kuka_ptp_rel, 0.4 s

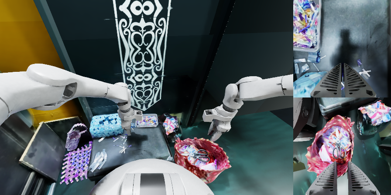R joints 56 -61 -140 -99 31 -32 45, 456 -371 341, 0 0 -100, 99 -13 0, 33. L joints -33 22 121 -71 -44 43 -39, 531 139 265, 2 -1 -100, -99 -11 -2, 5. Base. Camera 44 24 971, 78 0 -62, 0 -100 0

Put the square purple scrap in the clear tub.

R: GRIP(35.7)
L: PTP_REL {A1 -0.29, A2 0.83, A3 -3.78, A4 -2.46, A5 -2.21, A6 2.47, A7 6.86}
L: GRIP(2.8)
